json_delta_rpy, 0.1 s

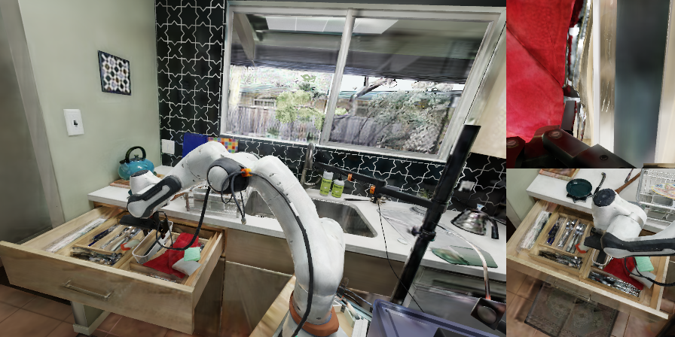R 716 121 -92, 4 -15 -99, 88 48 -3, 88. Camera -86 472 529, 57 -77 -29, -78 -61 10

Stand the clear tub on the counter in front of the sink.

{"arm": {"position": {"x": -0.3, "y": -0.8, "z": -3.0}, "rotation": {"roll": -0.1, "pitch": 0.1, "yaw": 0.0}}}
